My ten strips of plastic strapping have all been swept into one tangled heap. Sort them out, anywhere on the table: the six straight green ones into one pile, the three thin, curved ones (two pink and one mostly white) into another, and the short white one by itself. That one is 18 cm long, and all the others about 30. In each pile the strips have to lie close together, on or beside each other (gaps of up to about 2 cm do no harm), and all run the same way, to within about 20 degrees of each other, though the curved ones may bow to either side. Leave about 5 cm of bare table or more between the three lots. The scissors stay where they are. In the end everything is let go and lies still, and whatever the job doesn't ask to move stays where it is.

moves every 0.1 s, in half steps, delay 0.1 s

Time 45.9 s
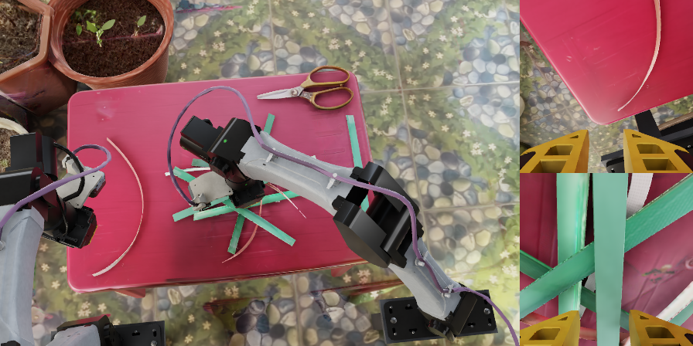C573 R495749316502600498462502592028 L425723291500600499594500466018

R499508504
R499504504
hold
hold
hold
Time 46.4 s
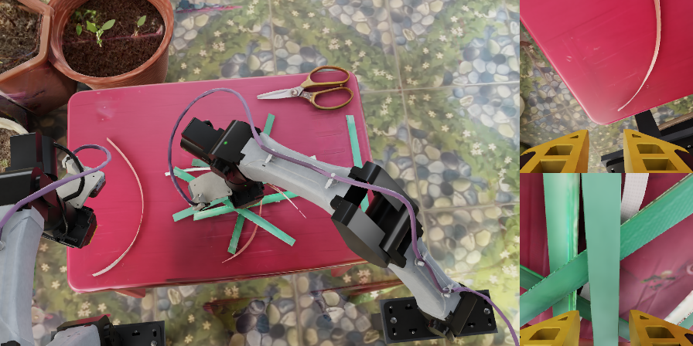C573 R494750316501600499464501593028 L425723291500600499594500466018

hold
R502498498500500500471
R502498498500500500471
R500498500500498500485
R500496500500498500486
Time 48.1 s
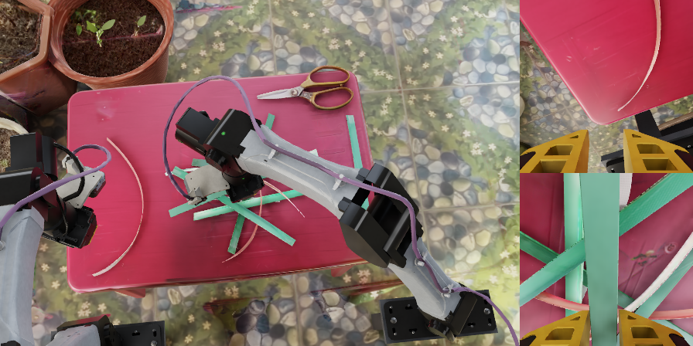C573 R494741316502600498464503593015 L425723291500600499594500466018

R500472500
R500480500
R500482500
R498486502
R498490502
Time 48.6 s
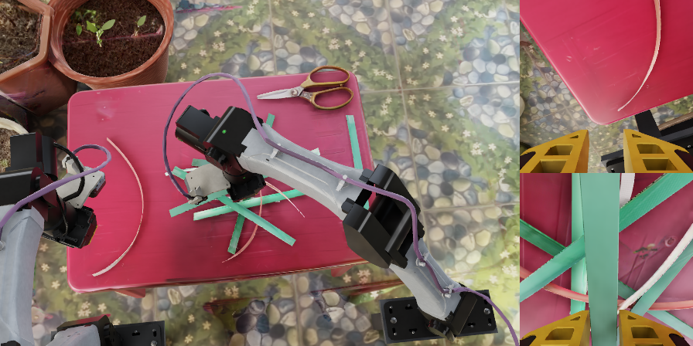C573 R494737316502600498464503593015 L425723291500600499594500466018

R498496502
hold
R498504502
R498504502
R498504502
R498504502
R498504502
R498504502
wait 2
R516504503500518500490
R534504505500534502490
R550506504500548502490
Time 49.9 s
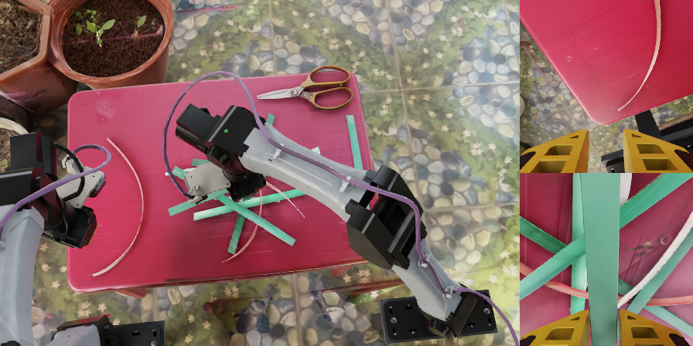C573 R495737316502600498466502594015 L425723291500600499594500466018

R557504510501558504490
R552502517503562505490
R548504516503564507490
R546508514503564507490
R549510510503564505490
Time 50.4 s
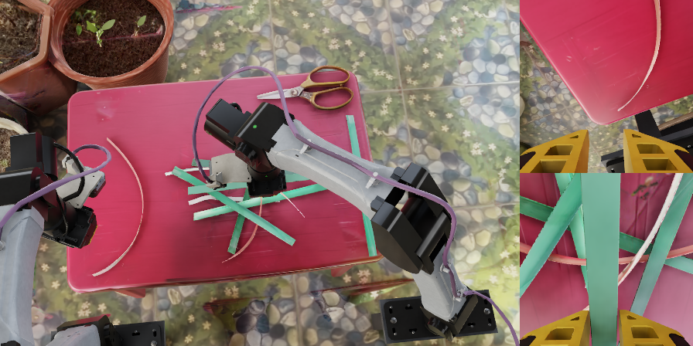C573 R506736317501600497494503600015 L425723291500600499594500466018

R549508512503566505490
R549508512503566505490
R551510512503566507490
R553510513503566505490
R553510513503564505490
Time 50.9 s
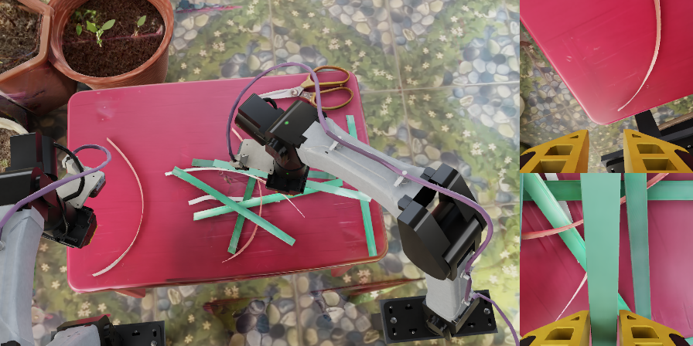C573 R518737318500600498533502594015 L425723291500600499594500466018

R551510512505564505490
R553512511505564505490
R553512511503564505490
R553510513503564505490
R553512513505564503490
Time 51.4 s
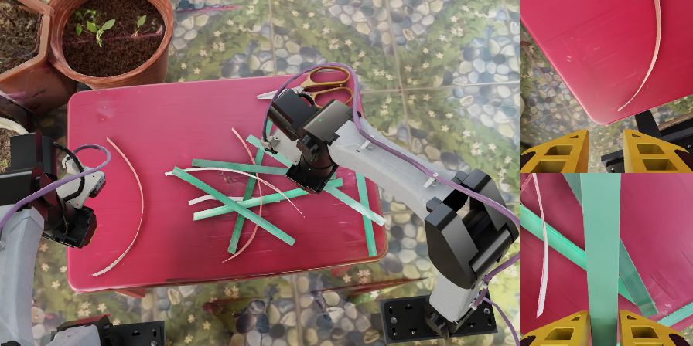C573 R529737320498600499564502577015 L425723291500600499594500466018

R553512509505564503490
R553512509505564503490
R555514511505566503490
R556514514506566501490
R555522511504564501490
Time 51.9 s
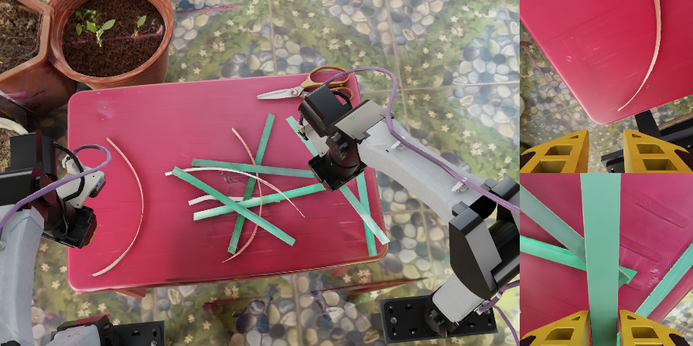C573 R540737321497600501587502549015 L425723291500600499594500466018

R555526511504564501490
R551538510506564499490
R545542509506562499490
R529536510506548499490
R518534512506532499490
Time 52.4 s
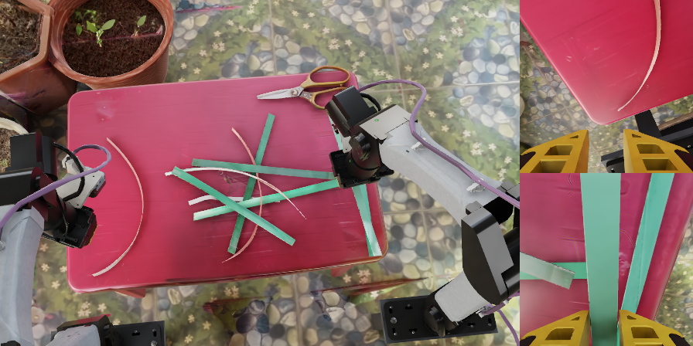C573 R548742322497600501598502518015 L425723291500600499594500466018

R514534513508520500490
R515540507507514497490
R515542505505512497490
R515534505503510496490
R513534507503510496490
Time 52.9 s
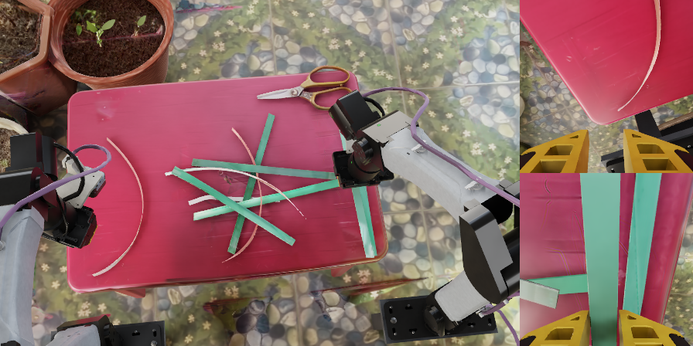C573 R548745322496600504599503513015 L425723291500600499594500466018

R513536505501510494490
R514542501501508494490
R516548499499508494490
R517546497497508493490
R515540497497508493490
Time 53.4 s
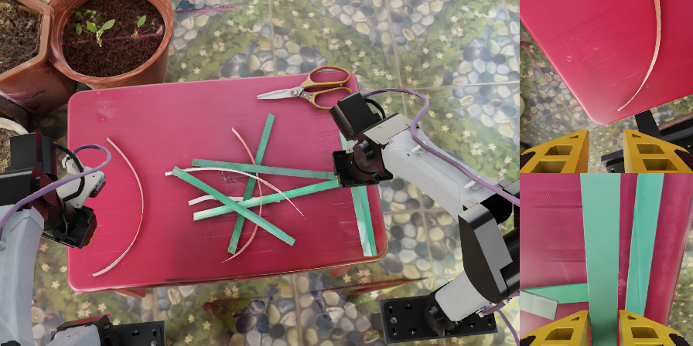C573 R548746323495600506599504513015 L425723291500600499594500466018

R515536497497508493490
R517536497497508493490
R517536495497508493490
R517536495497508493490
R515528495497508493490
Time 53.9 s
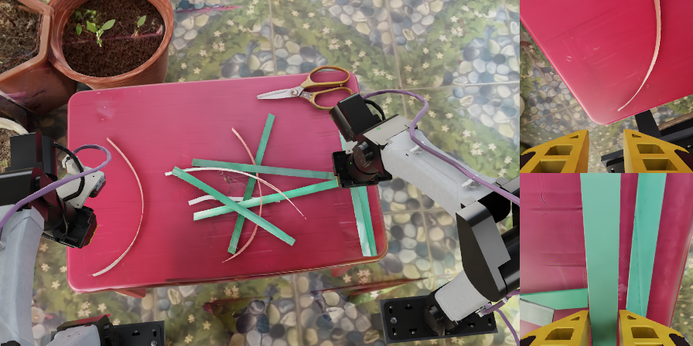C573 R548748323495600506599504512015 L425723291500600499594500466018

R510514502499506494490
R507504506503504496490
R505500505
R504500503
hold
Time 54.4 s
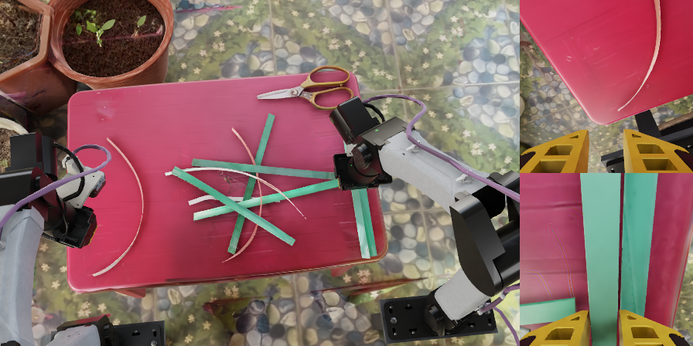C573 R550751323497600505600502509015 L425723291500600499594500466018

hold
hold
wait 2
R500500498498498500515
R500500498500498500515
R500500500500498500512
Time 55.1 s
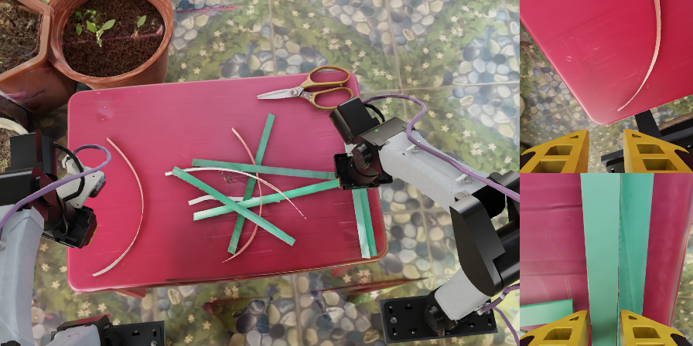C573 R550751323498600506600502509022 L425723291500600499594500466018

hold
hold
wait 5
R498470500
R496440499
R475422493500486500500
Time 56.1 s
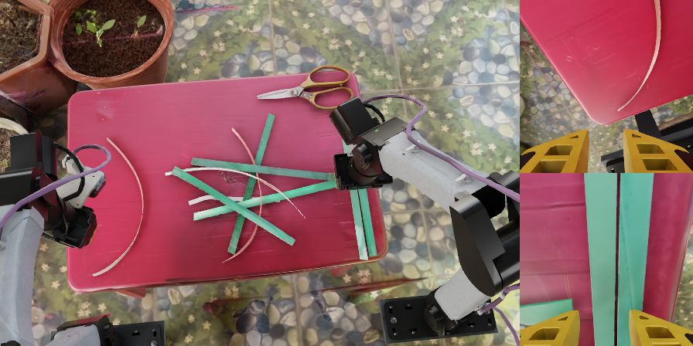C573 R550751323498600505600502509028 L425723291500600499594500466018

R453410488500474500500
R433424476500462500500
R424444464496458497500
R425464458495458497500
R424476460493458494500
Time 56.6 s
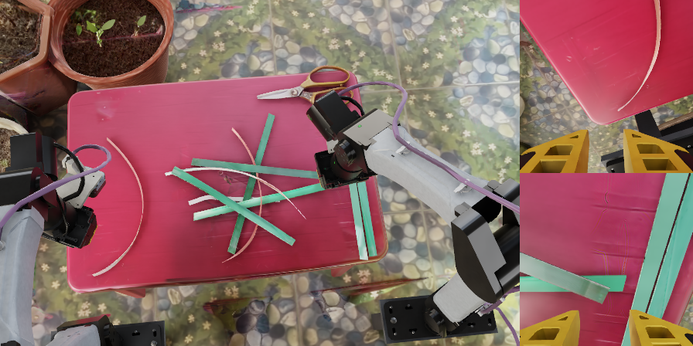C573 R539740322496600506596502526028 L425723291500600499594500466018

R422490462491458494500
R422494462491458494500
R422492462491456494500
R420490463493456494500
R418490463493456494500
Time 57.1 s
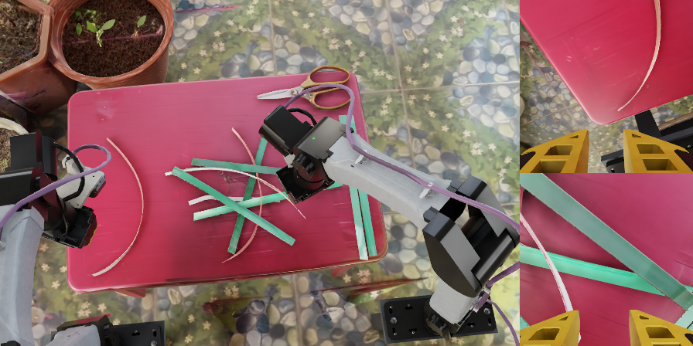C573 R522740316497600504586501552028 L425723291500600499594500466018

R420492461493456494500
R451492468493470494500
R457492469493472493500
R461492470491474492500
R454492474493472493500
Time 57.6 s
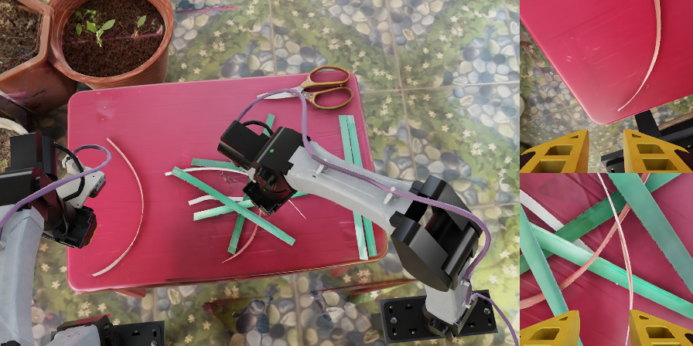C573 R508739312497600503572500570028 L425723291500600499594500466018

R469494473493478494500
R477494473493482494500
R482494476493484493500
R478494479493484494500
R478494477493484494500
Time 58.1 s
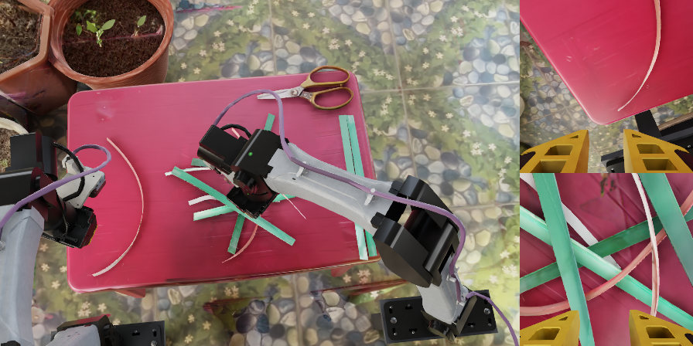C573 R501739310498600502563500577028 L425723291500600499594500466018

R484494476493486494500
R484494476493488494500
R484494476495488495500
R484496476495488495500
R490496478495490495500
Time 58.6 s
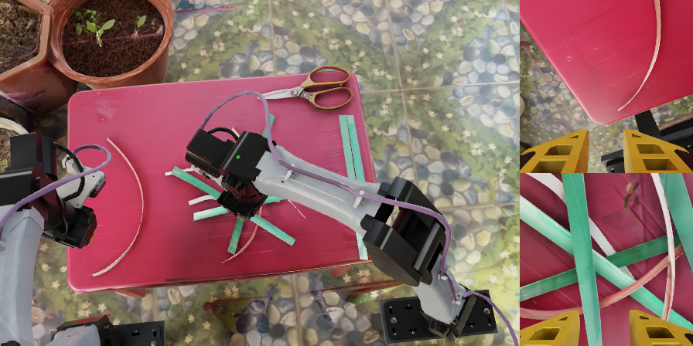C573 R497739309498600502558500581028 L425723291500600499594500466018

R495496483495492495500
R499496485495496495500
R501494486495496495500
R501494486495496495500
R501494486495496495500
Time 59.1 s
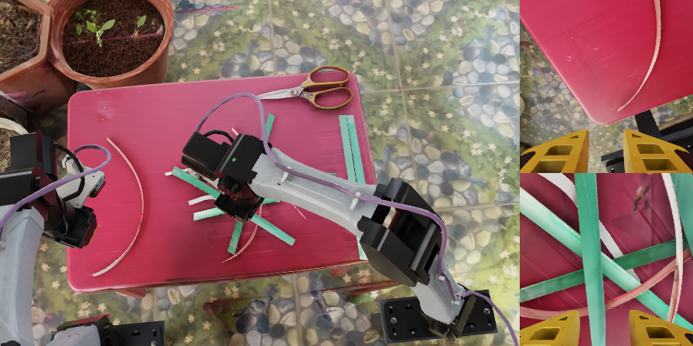C573 R496739308498600501556500583028 L425723291500600499594500466018

R500496488495498497500
R502500490
R502500492
R499500496
R496500497
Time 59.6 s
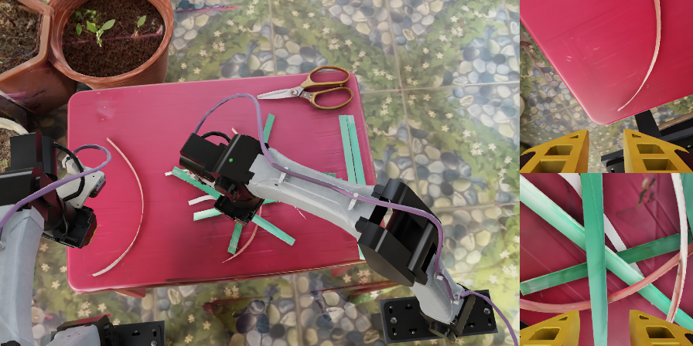C573 R496739307501600500555499583028 L425723291500600499594500466018

hold
hold
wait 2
R496516497
R495532497
R495532497
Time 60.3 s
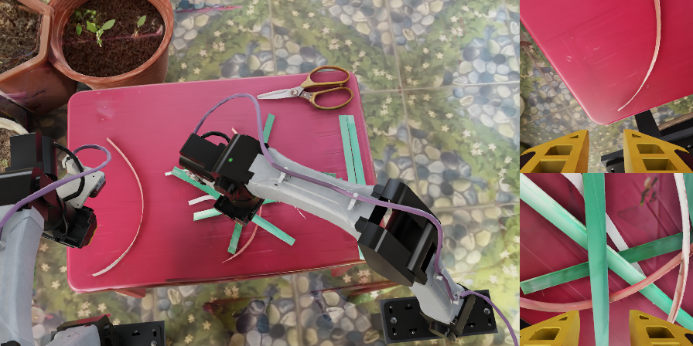C573 R496739306501600499555500584028 L425723291500600499594500466018

R495540497
R494542499
R494542501
R494538501
R493534503
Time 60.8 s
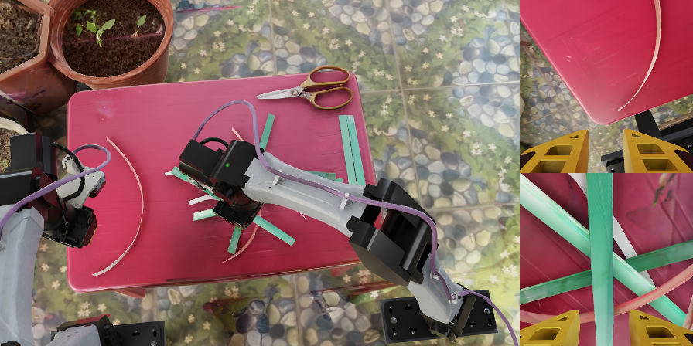C573 R496744306502600498554500584028 L425723291500600499594500466018

R493532503
R495532503
R498534502
R498532502
R498526502
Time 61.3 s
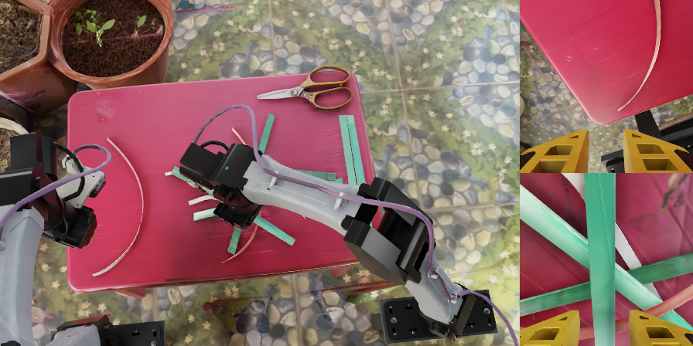C573 R495747306502600499554500584028 L425723291500600499594500466018

R495520503
R498518502
R498516502
R498516502
R500516502
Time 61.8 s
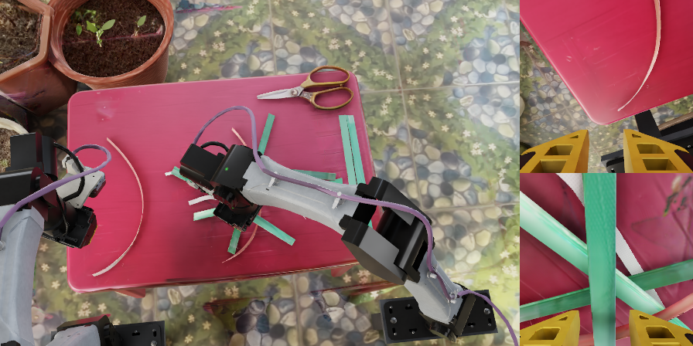C573 R495748306501600499554500584028 L425723291500600499594500466018

R500514502
R500508502
R498504502
hold
hold
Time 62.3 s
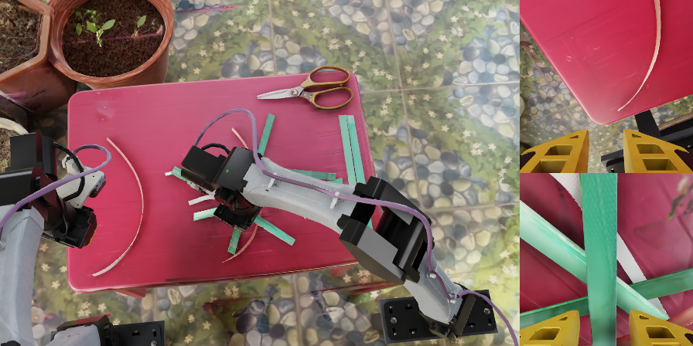C573 R495750306500600499554500584028 L425723291500600499594500466018

hold
hold
R502500498500500498471
R502500498500500498471
R502498500500498498486
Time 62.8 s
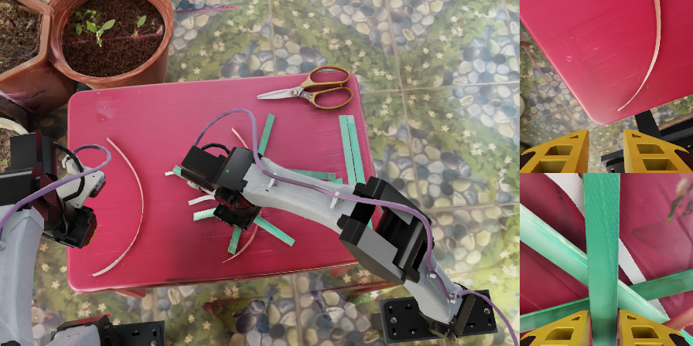C573 R495750306500600500555500584015 L425723291500600499594500466018

R502498500500498498486
R502498500500498498486
R502472500
R500446500
R500420502
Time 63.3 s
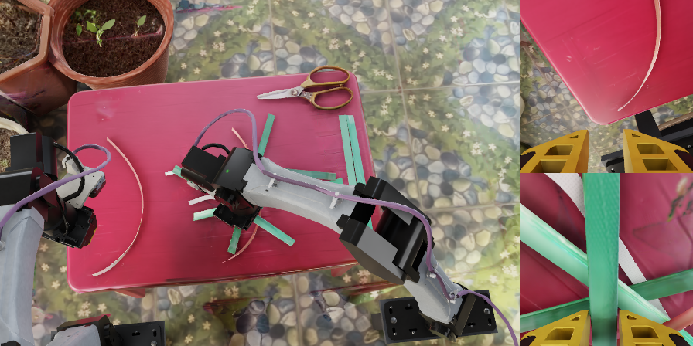C573 R495750306501600499555500584015 L425723291500600499594500466018

R497402504
R504422499
R511446496
R516464493
R511466496
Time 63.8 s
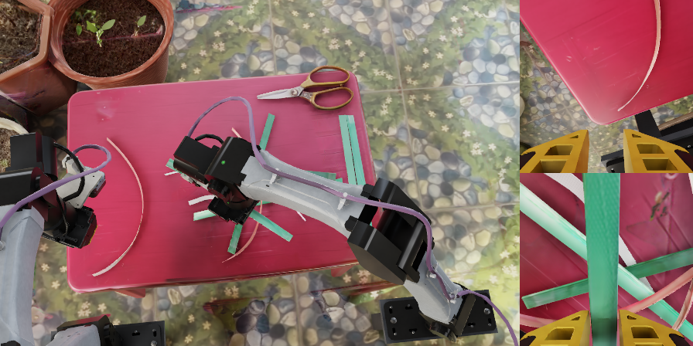C573 R494741306501600499555500584015 L425723291500600499594500466018

R504466499
R504466501
R500466502
R498470502
R498474502
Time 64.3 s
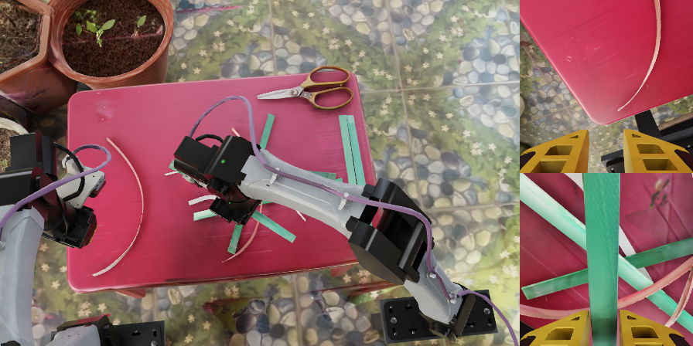C573 R495740306503600498555500584015 L425723291500600499594500466018

R500480502
R498488502
R498496502
hold
hold
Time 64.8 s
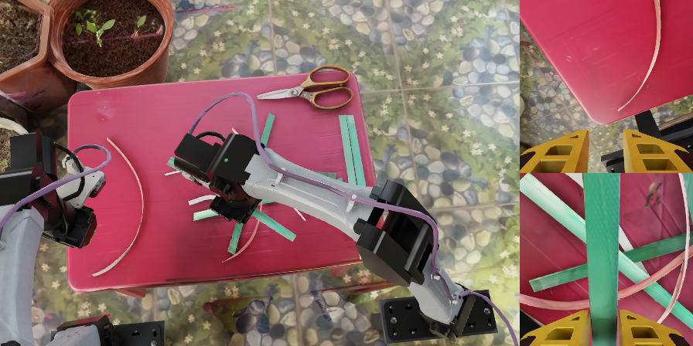C573 R494737306501600499555500584015 L425723291500600499594500466018

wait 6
R529504506500514500490
R557506510500526500490
R583506513500538502490
R589504524503548505490
R584506529505552507490
R578512526505552507490
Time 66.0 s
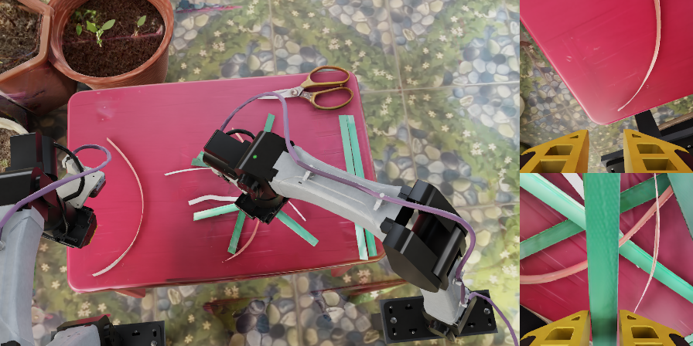C573 R510736307503600498568500574015 L425723291500600499594500466018

R579516524505552505490
R579516524505552505490
R581514525505552505490
R583514525505552505490
R583514523504552503490
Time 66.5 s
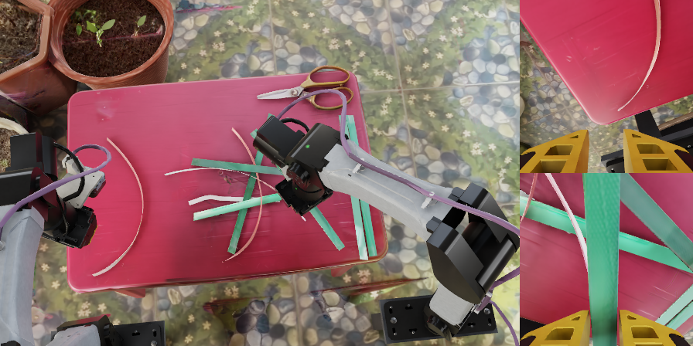C573 R526736310501600499584500554015 L425723291500600499594500466018

R583516521504550503490
R584518519504550503490
R588518520504550503490
R584526519504550503490
R574532517504546501490
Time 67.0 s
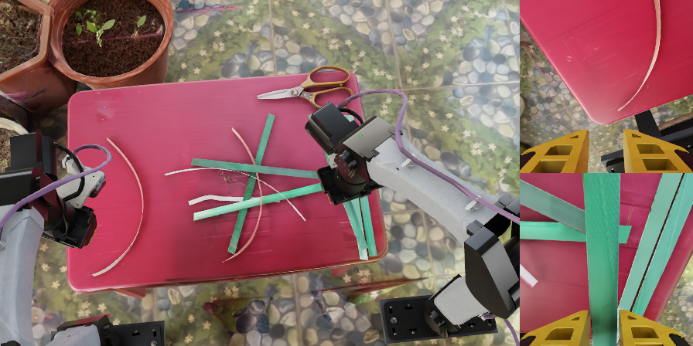C573 R544737314500600499596500527015 L425723291500600499594500466018

R553532511502536500490
R535540509504522501490
R523544509504514501490
R519548508504510501490
R516544509504508501490
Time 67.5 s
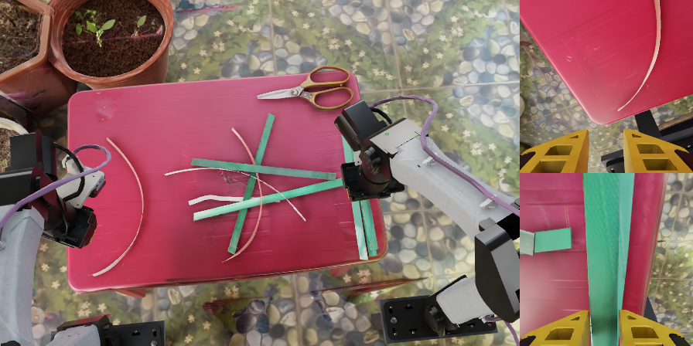C573 R553742315500600499599500512015 L425723291500600499594500466018

R514542509504508501490
R513538507502506500490
R509538504
R509540504
R508544500
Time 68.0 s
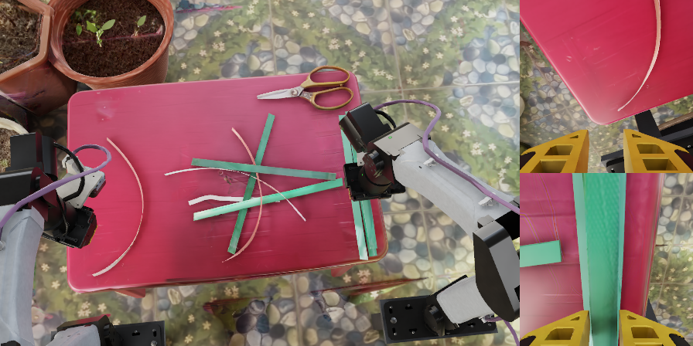C573 R554745316499600502599501510015 L425723291500600499594500466018

R511546498
R511544498
R511540496496504497490
R511536496495504497490
R511532496495504497490
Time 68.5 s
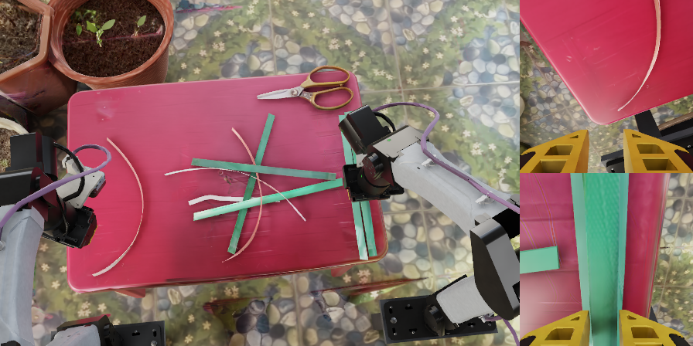C573 R553747316498600503599501510015 L425723291500600499594500466018

R511532496495504497490
R511532496495504497490
R509526494
R507516495
R502506500
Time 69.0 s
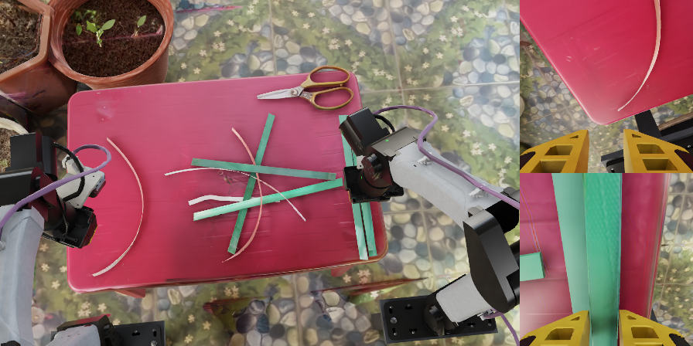C573 R555750316500600501600500509015 L425723291500600499594500466018

hold
hold
hold
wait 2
R500500498500500500514
R500500498500500500513
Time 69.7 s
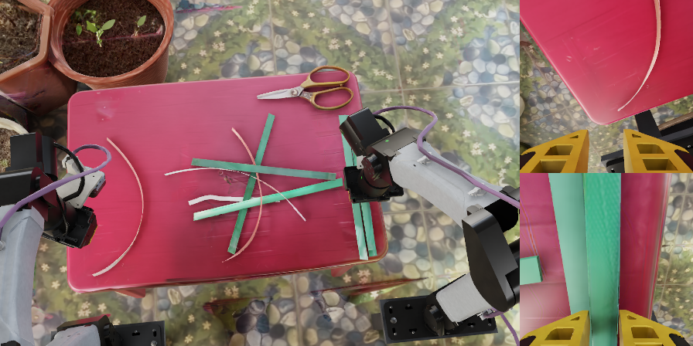C573 R555751316499600501600501509016 L425723291500600499594500466018

R500500498500500500510
hold
hold
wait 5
R500470500 L525504509500488500506
R500442500 L552510517500478500506
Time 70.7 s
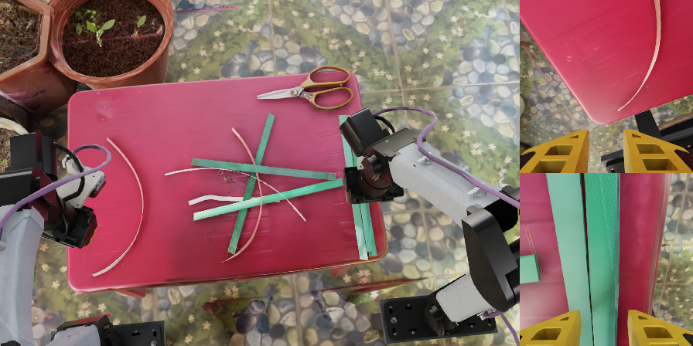C573 R555751316500600500600500509026 L425723291500600499594500466019

R506414501 L573514523500470500500
R509392504 L576520528500460500500
R526388503 L575522534502454500500
R542398494 L574520536502452500500
R558412487493496496500 L576518540504450501500
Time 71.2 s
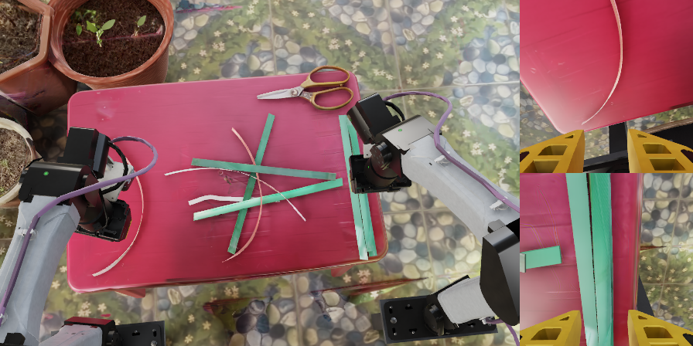C573 R556738319498600503600502507026 L439726294500600497598499478024

R566418487491494496500 L577514542506450499500
R572424488493492496500 L580512549508450500500
R574426489494492499500 L582510549511450498500
R550442486496490499500 L584512548509450498500
R524456484498490500500 L585512546509452498500
